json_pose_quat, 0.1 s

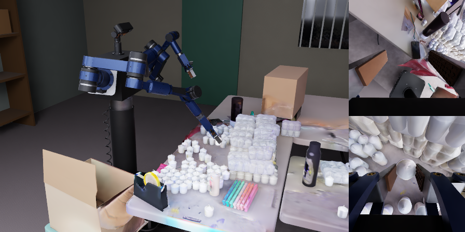R 590 -82 97, 51 29 -81, 50 -87 0, 33. L 273 485 298, 55 0 -83, 47 -83 31, 75. Camera 932 -1742 847, -32 88 -34, 94 34 0
{"right": {"position": [0.590, -0.082, 0.097], "rotation": [0.081, -0.919, -0.244, -0.298], "gripper": 0.033}, "left": {"position": [0.273, 0.485, 0.298], "rotation": [0.086, 0.915, 0.283, 0.276], "gripper": 0.075}}

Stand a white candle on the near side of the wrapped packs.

{"right": {"position": [0.606, -0.055, 0.095], "rotation": [0.074, -0.924, -0.224, -0.300], "gripper": 0.023}}
